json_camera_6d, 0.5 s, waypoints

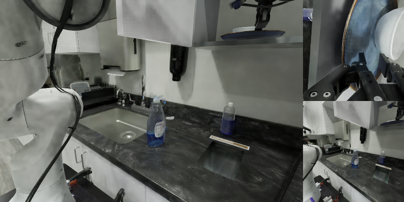R 390 -273 545, 37 39 85, 27 -92 30, 29. Camera 558, 1 -96 -27
{"arm": {"position": [0.390, -0.273, 0.545], "rotation": [-0.890, -0.115, 0.442, 0.268, -0.916, 0.300], "gripper": 0.029}}

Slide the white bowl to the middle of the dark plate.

{"arm": {"position": [0.378, -0.271, 0.548], "rotation": [-0.913, -0.115, 0.393, 0.243, -0.924, 0.296], "gripper": 0.029}}
